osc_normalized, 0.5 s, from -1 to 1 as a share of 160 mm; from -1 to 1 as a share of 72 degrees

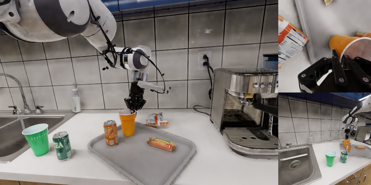R 673 -144 93, -25 18 -95, -76 57 31, 9. Camera 0 -347 395, 94 23 -26, 22 -97 -7

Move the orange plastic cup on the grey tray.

[0.002, -0.002, 0.002, 0.000, 0.000, 0.000, 0.80]
